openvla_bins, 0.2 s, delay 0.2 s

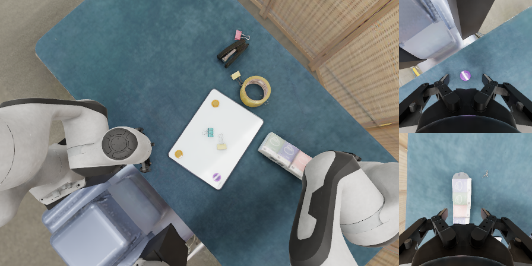R 371 125 695, 0 10 99, -53 85 -9, 85. L -188 62 820, -6 12 99, -21 -97 10, 85. Camera 841, 0 -11 -99

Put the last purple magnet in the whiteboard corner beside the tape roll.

128 128 128 128 128 128 255 128 128 130 128 128 129 254
